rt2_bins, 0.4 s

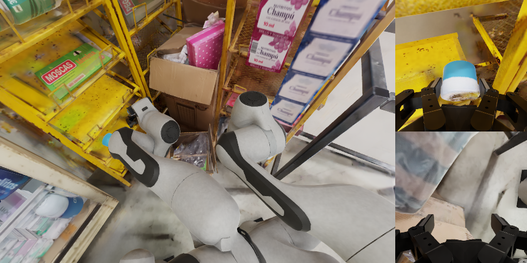R 325 -222 314, -1 -1 -100, -100 -2 1, 85. L 634 115 363, 80 35 -50, 40 -92 -1, 55. Camera 93 16 952, 50 -18 -84, -34 -94 0

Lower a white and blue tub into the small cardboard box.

0 128 128 128 128 128 128 0 126 127 157 132 117 128 209
